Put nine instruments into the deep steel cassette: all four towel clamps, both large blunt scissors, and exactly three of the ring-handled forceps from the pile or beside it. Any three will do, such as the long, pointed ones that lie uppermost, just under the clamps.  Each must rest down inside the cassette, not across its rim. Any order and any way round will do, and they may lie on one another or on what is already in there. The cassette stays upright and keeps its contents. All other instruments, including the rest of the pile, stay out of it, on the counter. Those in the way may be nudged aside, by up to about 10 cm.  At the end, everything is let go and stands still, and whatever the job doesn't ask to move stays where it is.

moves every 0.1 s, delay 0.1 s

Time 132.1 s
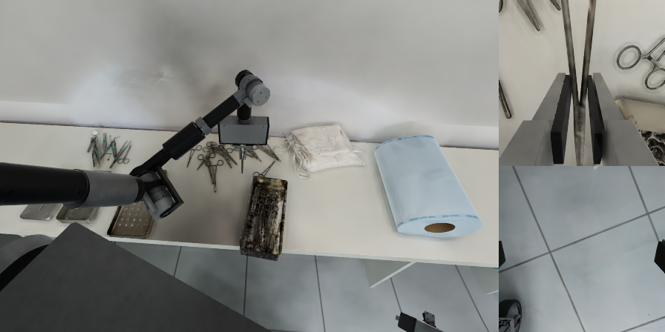C551 R646738278514594531591501458082e604653172 L505661386497600501600503498009e443625338 E525550

L551500390499511497500e534528442
L533496424499508497500e522517459
L513498468499503498500e509506483
L502499494
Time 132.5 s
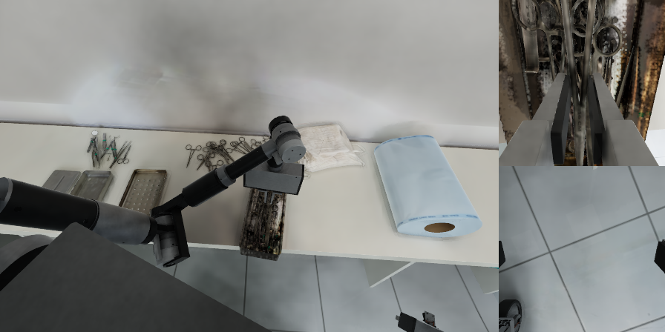C551 R646738278514594531591501458082e604653172 L523662348499600500599501484009e456635318 E525550

hold
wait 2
L500506500
L500512500
L499514499
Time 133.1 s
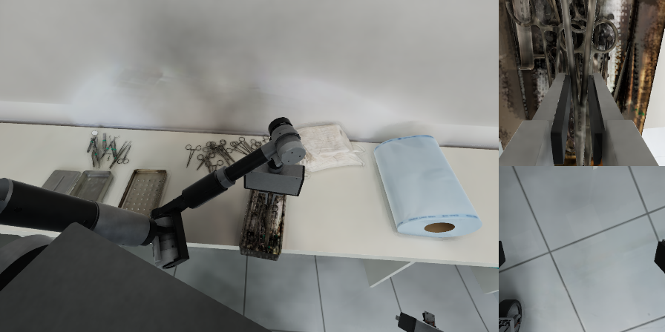C551 R646738278514594531591501458082e604653172 L524663348500600500599500484009e455636318 E525550

L499514499e487500510
L500509500e488497514
L498509501
L499512501
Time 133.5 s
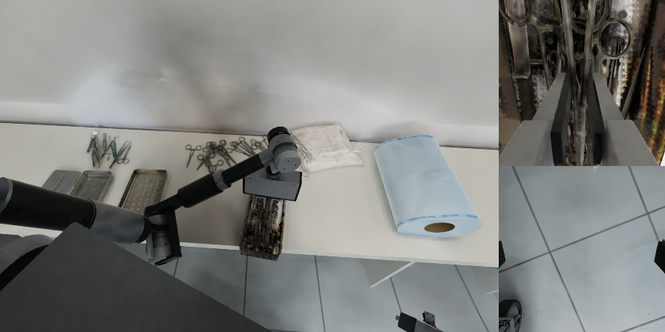C551 R646738278514594531591501458082e604653172 L523669348500600500599500485009e450637320 E525550

L499514500
L500514500e491499507
L500508500e492497509
L498502500500501501513
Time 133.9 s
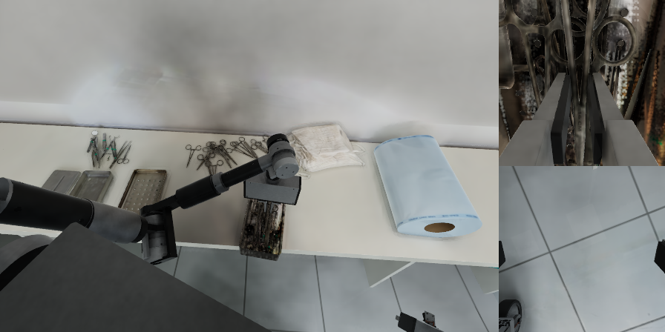C551 R646738278514594531591501458082e604653172 L523674347500600500599500485009e448637321 E525550

L500500500500500500513
hold
hold
hold
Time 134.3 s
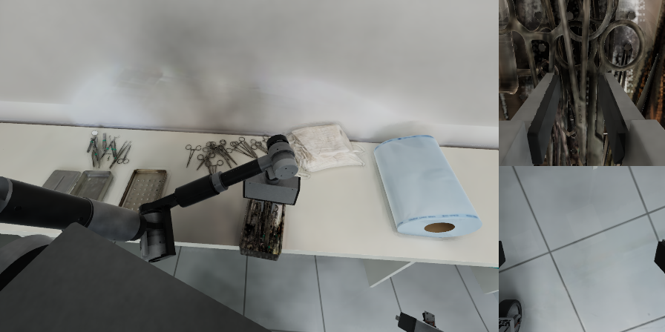C551 R646738278514594531591501458082e604653172 L523674348499600500599501484021e447637322 E525550

hold
L500485500
L499472500
L501476501500500500524
L502484501500500500524
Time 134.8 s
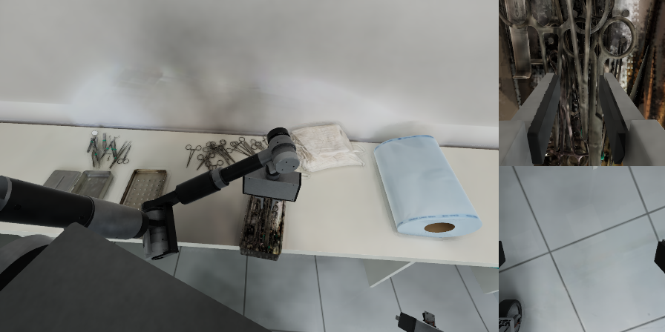C551 R646738278514594531591501458082e604653172 L522668348499600500599501484030e449635323 E525550

L498485505501498500505e498492513
L495483509502496500500e496491515
L490482517502495500500
L489482518502494500500
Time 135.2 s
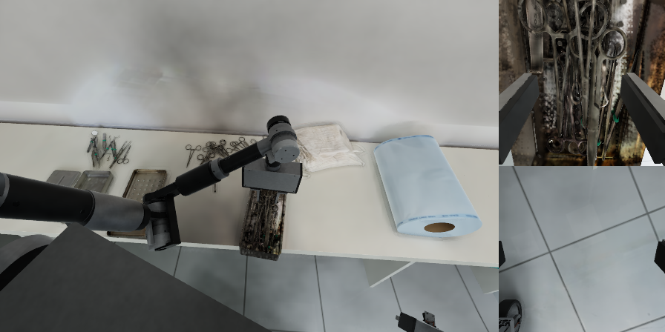C551 R646738278514594531591501458082e604653172 L521661350499600501599501488046e450632327 E525550

L494490512501496500500
L499497503
hold
hold
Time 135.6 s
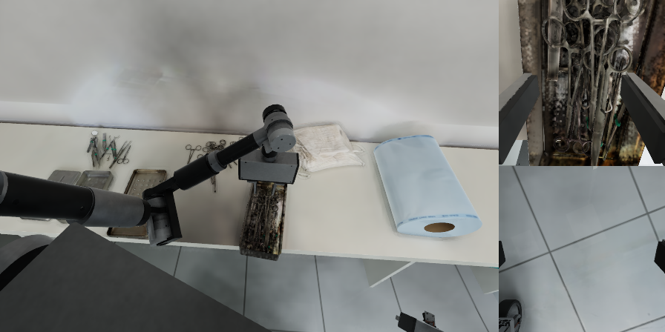C551 R646738278514594531591501458082e604653172 L519657354499600502600501492046e449631330 E525550

hold
L495505517501495500500e495499503
L477518560504483500500e482498511
L448530605507471501500e467496519
L423531623509467502500e461493521
L415525610509470502500e464492518
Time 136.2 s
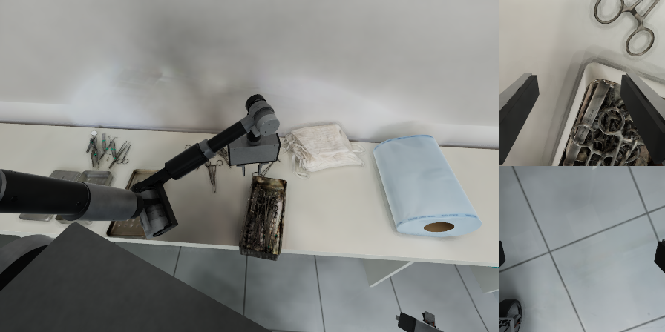C551 R646738278514594531591501458082e604653172 L509665378498600508599500516046e442630333 E525550

L434515572506480502500e475494512
L471505528502492501500e491497505
L495500505
hold
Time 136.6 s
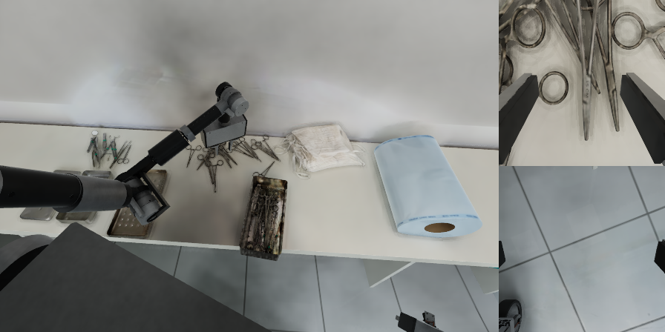C551 R646738278514594531591501458082e604653172 L482672410491598516589501546046e431628338 E525550

hold
hold
L503504496497500499470
L506509492495500498470
L506510492494499497490
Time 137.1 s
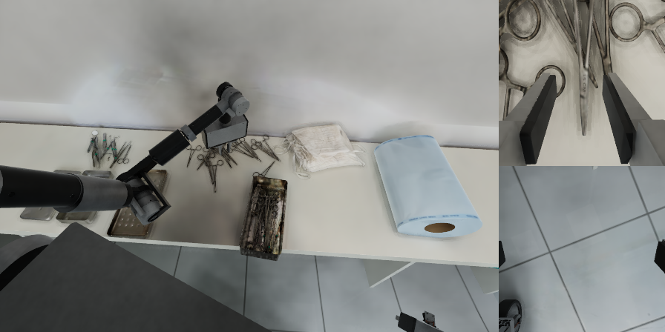C551 R646738278514594531591501458082e604653172 L484673409493599513589501545022e432628338 E525550

L504506495495499498500
L505506495496500498500
L506509493495500497500
L506510492494499496500
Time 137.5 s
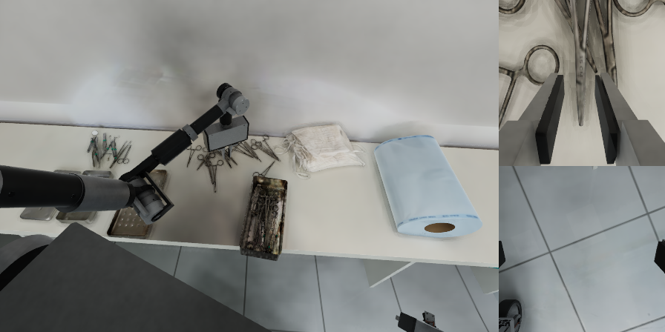C551 R646738278514594531591501458082e604653172 L486676406496600505589501546017e433628338 E525550

L504506494495499498500
L502508498
L501512500
L500511499
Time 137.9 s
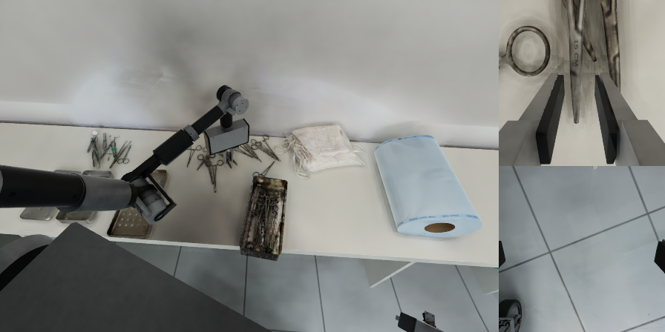C551 R646738278514594531591501458082e604653172 L487680405499600500589501547017e434628338 E525550

L499508499
L499504500500500500490
L500501500500500500490
hold
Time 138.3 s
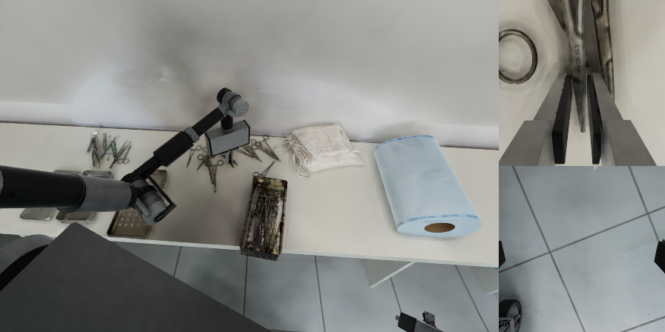C551 R646738278514594531591501458082e604653172 L488682406500600501589500546008e434628337 E525550

hold
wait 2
L499495499
L499489499
L500474500
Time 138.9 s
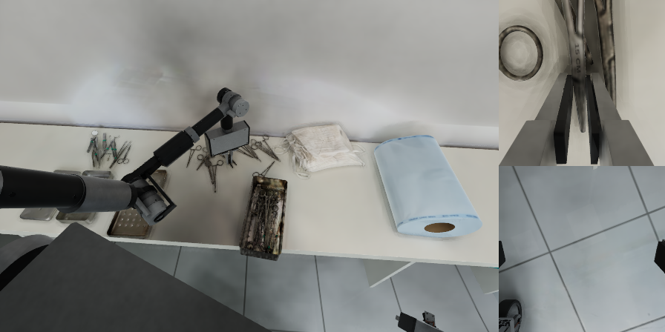C551 R646738278514594531591501458082e604653172 L488681404499600500589501546007e435628338 E525550

L501462501
L504464494501504499500
L506469487501507499500
L509473480500508500500
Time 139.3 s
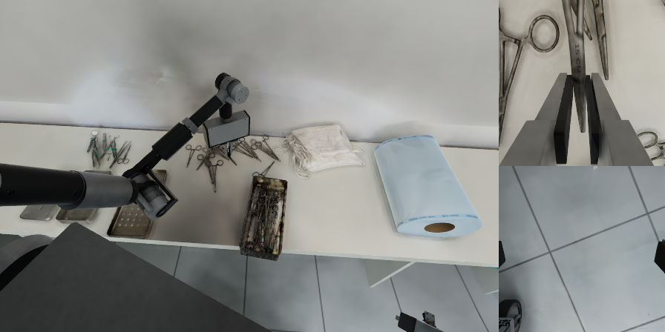C551 R646738278514594531591501458082e604653172 L488668402499600500590501543007e436626339 E525550

L511473476500508500500
L513473471500508500500
L513473468500508500500
L508485482500504499500
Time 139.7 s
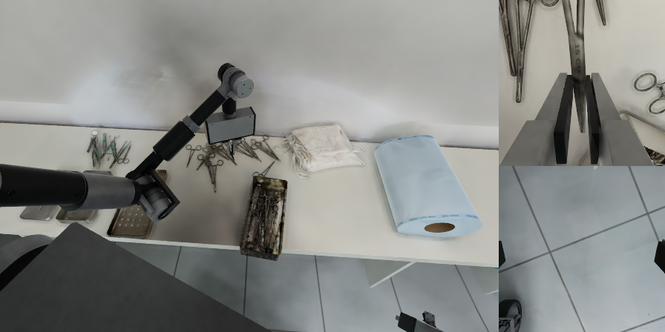C551 R646738278514594531591501458082e604653172 L492656392499600500595501533007e438626339 E525550

L503497496
hold
hold
hold
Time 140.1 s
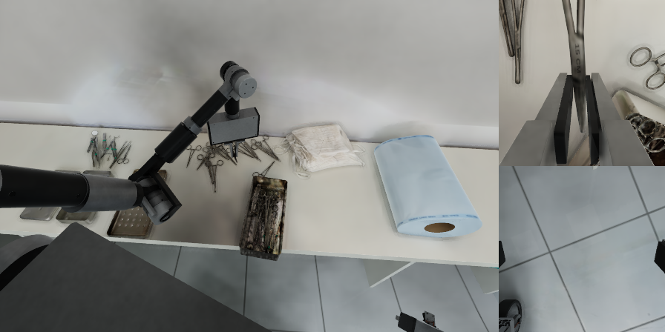C551 R646738278514594531591501458082e604653172 L494653388500600500596500529007e441627337 E525550

L507504488501503501500e503504494
L523515455501511503500e511515479
L540524415500520504500e519526461
L549523388499525502500e524531447
L547514381498526499500e525529442
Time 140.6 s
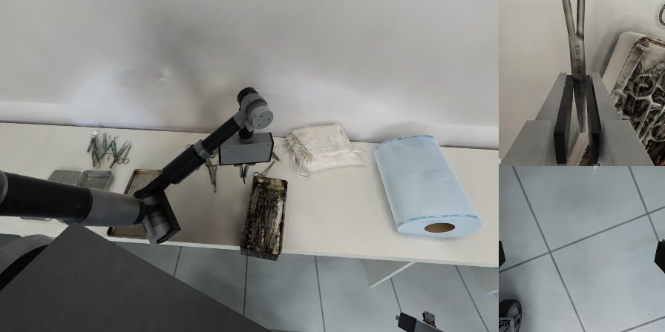C551 R646738278514594531591501458082e604653172 L505660364495600502599504511007e445634327 E525550

L536504395498522496500e520522447
L521499431499513496500e512513464
L508499472499505498500e505505485
L501500494
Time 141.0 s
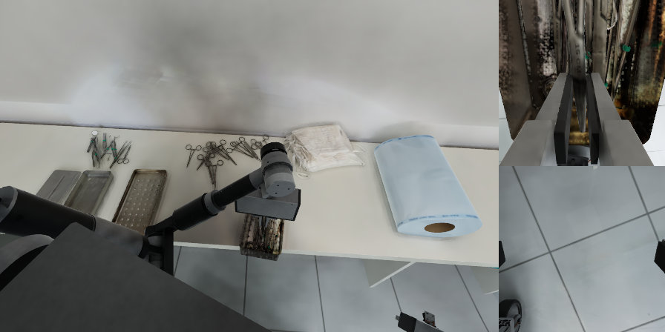C551 R646738278514594531591501458082e604653172 L519662328500600500599500484007e452642309 E525550

hold
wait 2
L500506500
L500512500
L499514500
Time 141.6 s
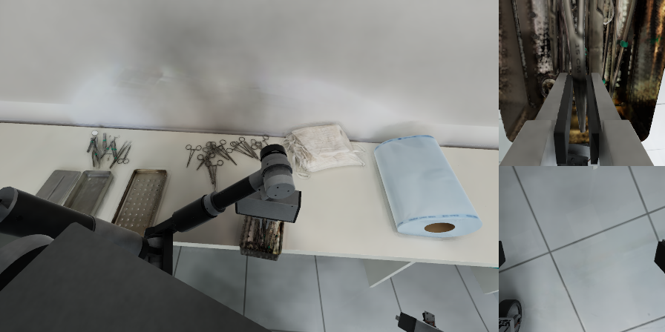C551 R646738278514594531591501458082e604653172 L519663328501600500599499484007e451642308 E525550

L499514500e489501507
L500514500e489500509
L499515500
L499514500
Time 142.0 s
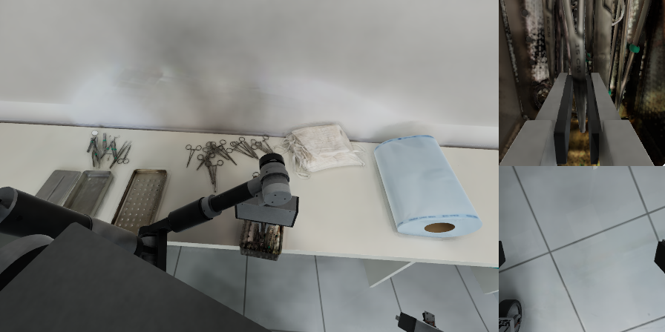C551 R646738278514594531591501458082e604653172 L519669328501600500599499484007e447644309 E525550

L499512500
L499506500500500501513
L499502500500500501513
hold
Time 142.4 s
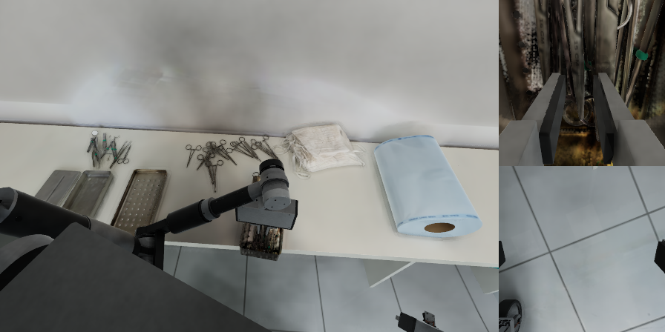C551 R646738278514594531591501458082e604653172 L519673328500600500599500484017e446644309 E525550

hold
hold
hold
L500486500
L500472500
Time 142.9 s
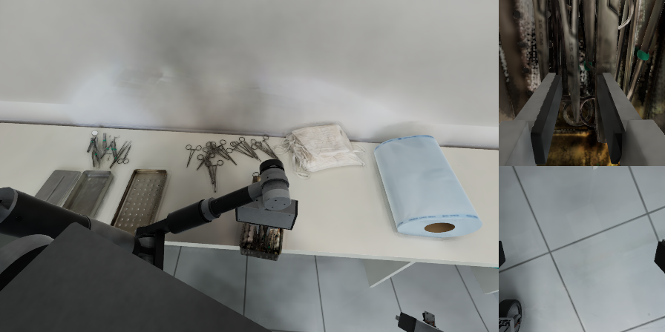C551 R646738278514594531591501458082e604653172 L518672328499600500599501484019e446644309 E525550

L502475501500500499526
L502485501500500499526e503494510
L502476513500500500506e508486521
L503463527
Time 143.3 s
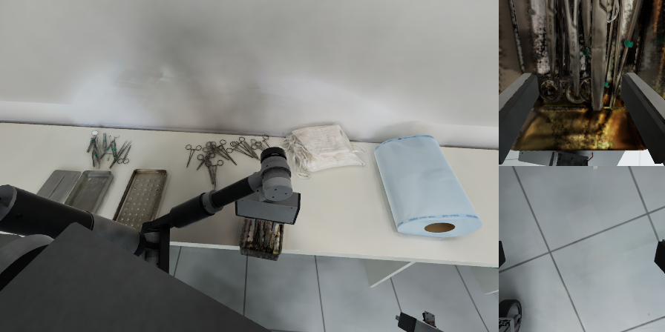C551 R646738278514594531591501458082e604653172 L519665328500600499599500484046e449642311 E525550

L505458532
L506458531
L506459531e512470534
L506458532e510466536
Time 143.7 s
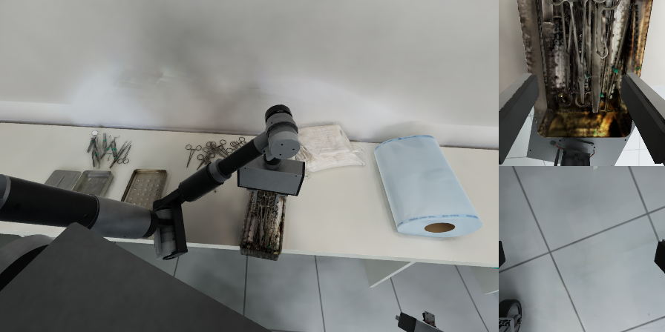C551 R646738278514594531591501458082e604653172 L520647341499600499599501483046e457631324 E525550

L503458534
L504458532
L503476518
L502492505e498492509
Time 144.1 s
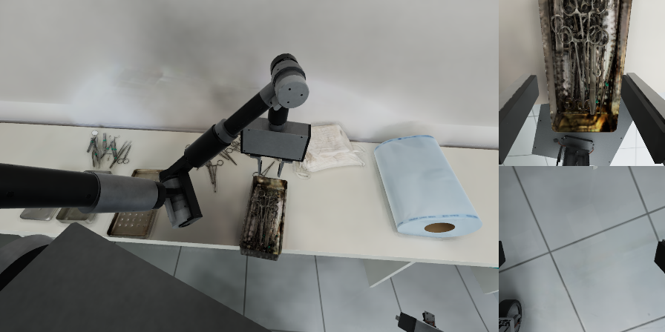C551 R646738278514594531591501458082e604653172 L521630354499600500599501484046e462619335 E525550

Le496497506
L498500502
hold
hold
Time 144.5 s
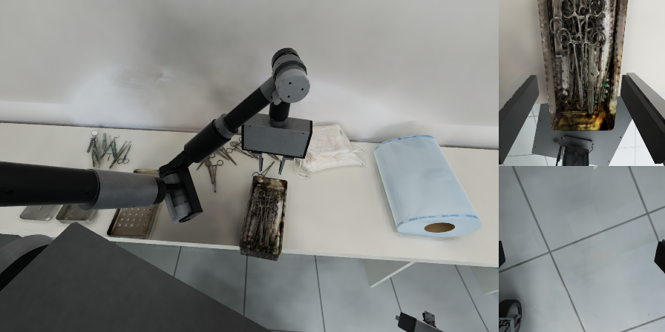C551 R646738278514594531591501458082e604653172 L522630354499600500599501484046e462617337 E525550

hold
hold
hold
hold
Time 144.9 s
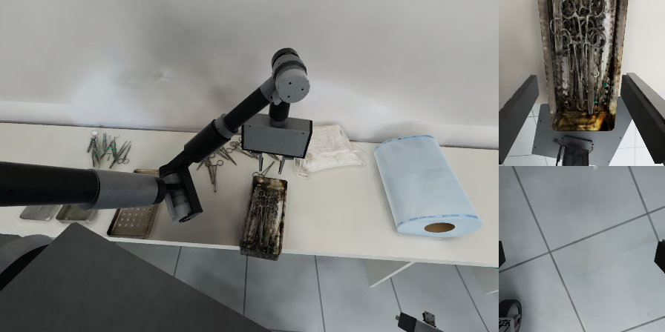C551 R646738278514594531591501458082e604653172 L522630354499600500599501484046e462617337 E525550

hold
hold
hold
hold
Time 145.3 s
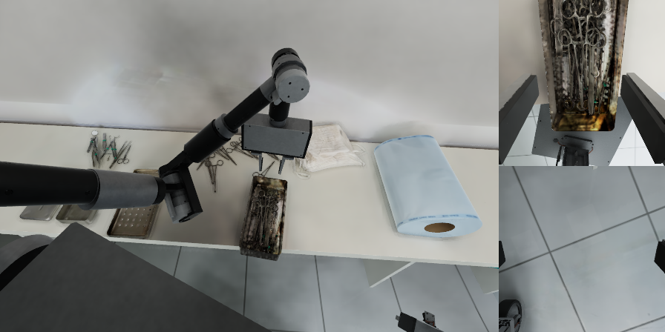C551 R646738278514594531591501458082e604653172 L522630354499600500599501484046e461617337 E525550

hold
hold
hold
hold
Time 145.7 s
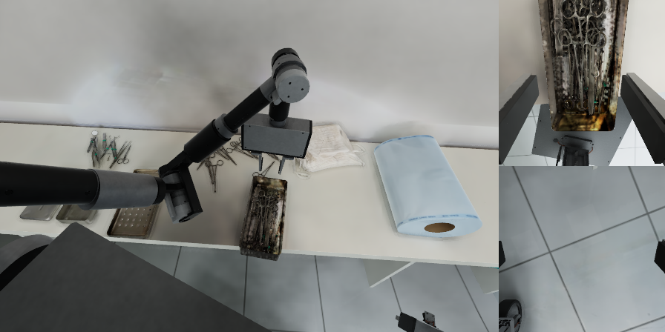C551 R646738278514594531591501458082e604653172 L522630354499600500599501484046e461617337 E525550

done
